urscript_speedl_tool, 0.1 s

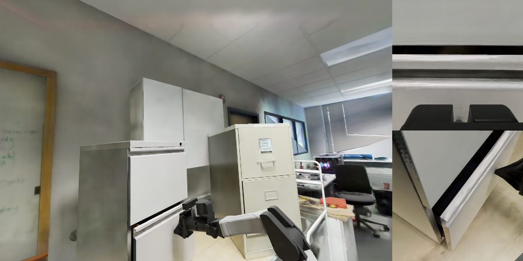R -115 394 792, -84 14 52, 52 1 85, 0. Camera 637, 1 -11 99, 100 5 0

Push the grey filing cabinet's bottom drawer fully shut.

speedl(in_tool([0.006, 0.000, 0.061, 0.00, 0.00, 0.00]), a=5)
rq_move(255)
